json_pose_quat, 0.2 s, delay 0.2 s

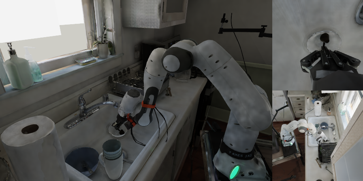R 636 -204 -137, 39 -16 -91, 41 91 1, 7. Camera 292 621 582, 22 -87 -44, -97 -25 0
{"arm": {"position": [0.636, -0.204, -0.137], "rotation": [0.213, 0.205, 0.955, -0.041], "gripper": 0.007}}

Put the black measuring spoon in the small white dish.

{"arm": {"position": [0.642, -0.208, -0.134], "rotation": [0.220, 0.210, 0.951, -0.047], "gripper": 0.000}}
